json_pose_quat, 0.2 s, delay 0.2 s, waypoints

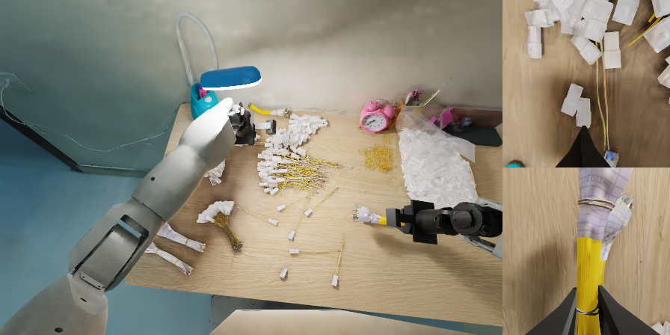R 339 -346 69, 22 23 -95, 97 -11 20, 17. L 653 67 37, 29 -22 -93, -95 2 -30, 0. Base. Head 0 63. Camera 161 58 762, 45 0 -89, 0 -100 0
{"right": {"position": [0.339, -0.346, 0.069], "rotation": [0.012, -0.726, -0.668, -0.162], "gripper": 0.017}, "left": {"position": [0.653, 0.067, 0.037], "rotation": [0.030, -0.675, 0.714, -0.184], "gripper": 0.000}, "base": [0.000, 0.000, 0.000], "head": [0.000, 1.100]}

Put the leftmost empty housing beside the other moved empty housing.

{"right": {"position": [0.297, -0.366, 0.049], "rotation": [0.000, -0.724, -0.668, -0.173], "gripper": 0.000}, "left": {"position": [0.663, 0.067, 0.033], "rotation": [0.028, -0.678, 0.712, -0.179]}, "base": [0.000, 0.000, -0.002]}
